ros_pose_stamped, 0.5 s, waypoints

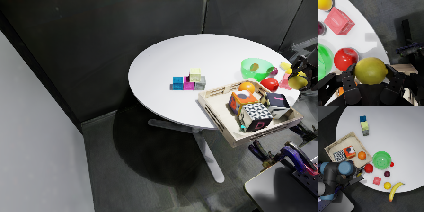R 367 -147 122, 17 -4 -98, -95 26 -17, 57. Camera 126 542 548, 66 -23 -71, -41 -91 -8
pose: {position: {x: 0.3669, y: -0.1468, z: 0.1223}, orientation: {x: -0.605, y: 0.791, z: -0.068, w: 0.055}}
gripper: {position: 0.0565}

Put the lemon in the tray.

pose: {position: {x: 0.4487, y: 0.0184, z: 0.1272}, orientation: {x: -0.605, y: 0.792, z: -0.066, w: 0.051}}
gripper: {position: 0.0169}
